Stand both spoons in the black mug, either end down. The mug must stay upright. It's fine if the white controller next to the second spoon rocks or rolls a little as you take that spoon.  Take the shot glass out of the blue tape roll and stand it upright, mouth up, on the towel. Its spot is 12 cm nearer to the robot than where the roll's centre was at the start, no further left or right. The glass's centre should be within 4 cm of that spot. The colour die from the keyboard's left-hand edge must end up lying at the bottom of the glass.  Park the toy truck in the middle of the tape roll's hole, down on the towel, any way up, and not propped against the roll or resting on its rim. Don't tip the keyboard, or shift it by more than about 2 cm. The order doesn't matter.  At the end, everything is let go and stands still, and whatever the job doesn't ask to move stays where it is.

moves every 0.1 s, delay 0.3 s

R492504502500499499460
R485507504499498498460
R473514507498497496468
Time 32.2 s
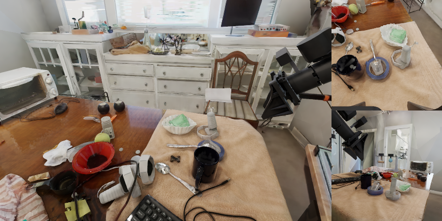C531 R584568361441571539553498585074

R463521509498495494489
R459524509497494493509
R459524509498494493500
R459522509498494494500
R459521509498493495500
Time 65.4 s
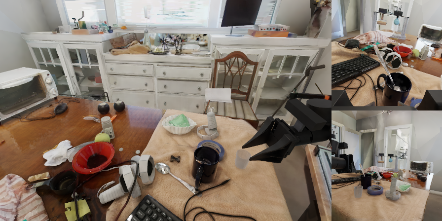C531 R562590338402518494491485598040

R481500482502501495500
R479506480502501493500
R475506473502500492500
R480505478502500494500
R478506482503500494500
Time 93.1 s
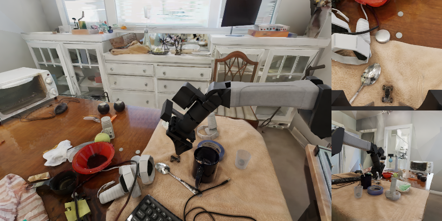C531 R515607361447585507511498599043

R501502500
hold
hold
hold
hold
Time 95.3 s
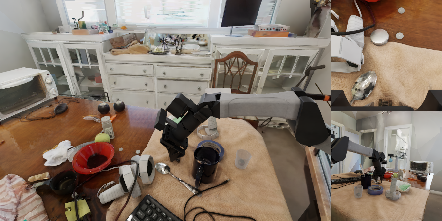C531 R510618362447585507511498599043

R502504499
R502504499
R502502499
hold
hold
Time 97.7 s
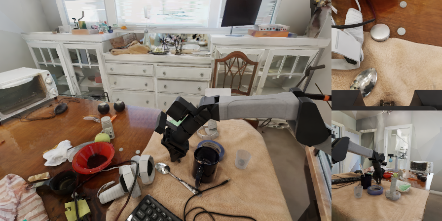C531 R511620362449586506510499599022

R498501501
R499502501
R500504501
R500504501
R500504501
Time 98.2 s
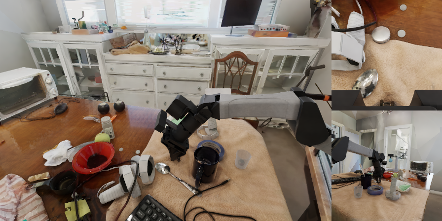C531 R510618362448585506510499599022

R500504501
R500504501
R500504501
R500504501
R500504501
R500504500
R500504500
R501504500
R502504500
R502505499
R502504499
R501502500
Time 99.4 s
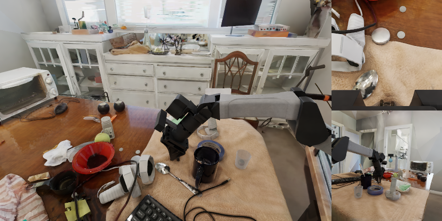C531 R510618362447585507510499599022

hold
hold
hold
R500498500
R500498500
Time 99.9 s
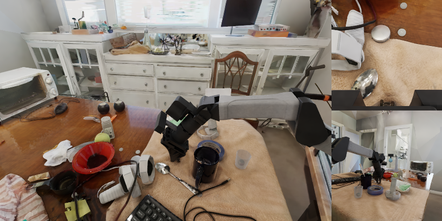C531 R511620362448585506510499599022

R499490500501500502490
R498482501501500503490
R498464502503500506490
R497445503504500510490
R507433508505500512490
R515423513506500515490
R509431513505500515490
R513441519506500515490
R519457521506500514490
R534470517504499509490
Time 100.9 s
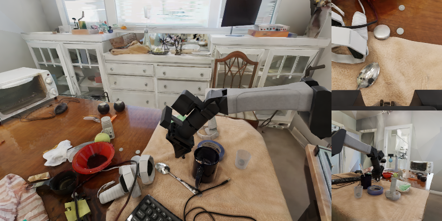C531 R517609362446583508512498599022

R522473512503498508490
R519469512504498511490
R521469510505497513490
R533473508505497512490
R521471507505497511490
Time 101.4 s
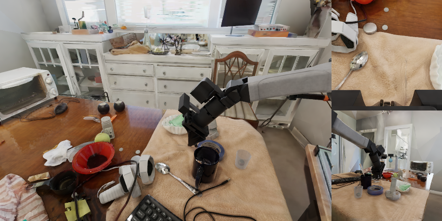C531 R528605369441580512515496599022

R518477510505498511490
R518484509505497511490
R521490504504497508490
R516501503502497504490
R505504503501497503490
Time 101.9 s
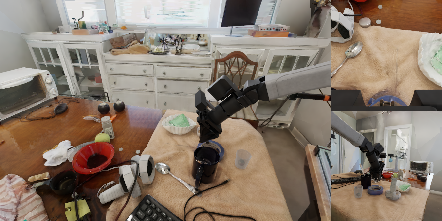C531 R540605371438577514516495599022

R500504501501497503490
R500509499500497501490
R501514499499497500490
R501517499498498498490
R502518498498498498490
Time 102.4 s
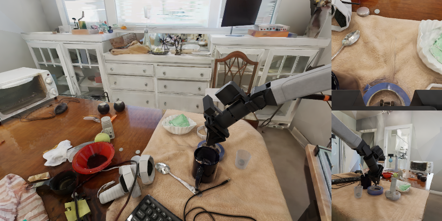C531 R546610372438578513515495599022

R502513499498498498490
R502508499
R501506499
R501506499499498500490
R502509499
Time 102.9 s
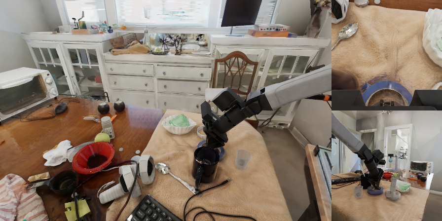C531 R546616371442580511515497599022

R502510499499498499490
R502507499
R501503499
hold
hold
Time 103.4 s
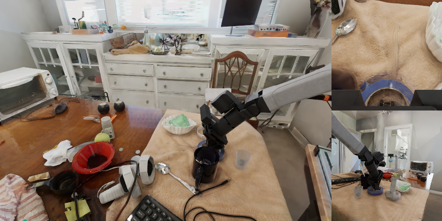C531 R547619371443582510515498599022

hold
R500499500500498501514
R501499500500498501510
R501499500500499501510
hold
R500498500
R498496500
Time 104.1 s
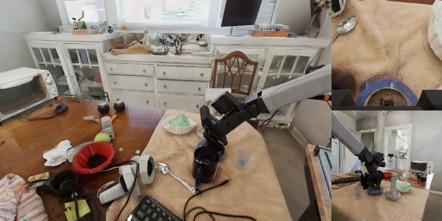C531 R547620371443581509513498599030

R498496501
R499496501
R498489501501500502500
R497481502502500504500
R494463502504500507500
R491446503506501510500
R480438500506504510500
R471439496504507508500
R463453492501510502495
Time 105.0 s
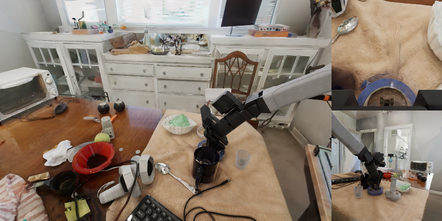C531 R546616371440579510513497599031

R461467485498512497495
R464484484496514493500
R471504482493516488500
R477515481491518485500
R479514482492518485500
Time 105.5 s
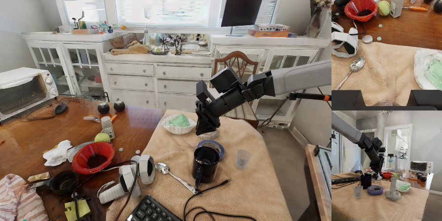C531 R529592369431570518519494598026

R481516477493518488500
R483517472493518490500
R486521470494518491500
R488529469494517492500
R491535470495516492500
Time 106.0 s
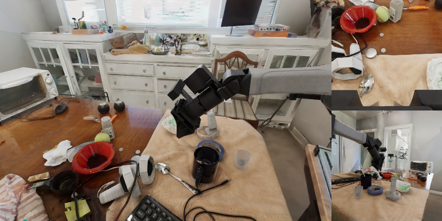C531 R514592361439576523534498594026

R495536473495515492500
R498527483497513494500
R504525489498510493500
R508524494499508493500
R507523496499506493500
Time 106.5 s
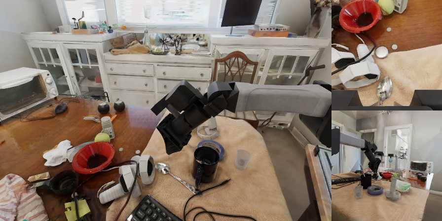C531 R507601348446580526546502589026

R507525496500505493500
R507525497500504493500
R507523496500503493500
R506521495500503493500
R506521494499502493500
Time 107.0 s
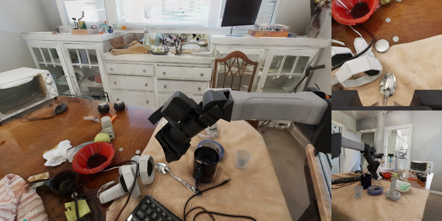C531 R508606347451583528551501586026

R506520493499502494500
R507518493500502494500
R506514494500502495500
R506514495500502495500
R506514496500502495500
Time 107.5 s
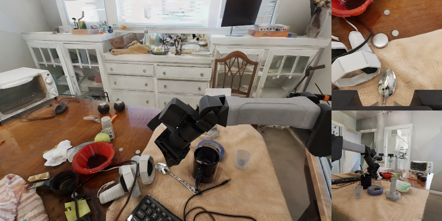C531 R509610346454584528551500586026

R506513496500502495500
R505512497500502496500
R504511497500502496500
R503508497500502497500
R502505498
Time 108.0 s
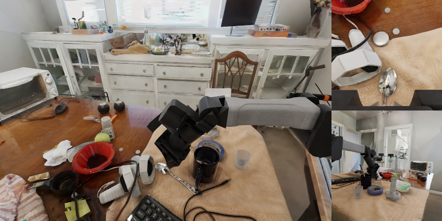C531 R509611346456585527551499586026

R502502499
hold
R499497501
R499497501
R499497501
